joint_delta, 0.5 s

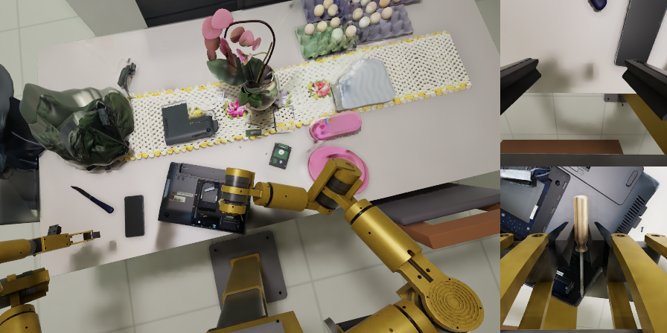R joints -29 95 39 -71 38 111 60, 378 -50 63, 14 3 -99, 14 -99 -1, 16. L joints 33 49 -64 -115 -78 135 -70, 350 484 133, 2 -2 -100, 2 -100 2, 91. Camera 300 -98 1052, 18 -4 -98, -22 -98 0

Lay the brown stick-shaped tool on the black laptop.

R495502497505495494502484 L498498499504501500505500
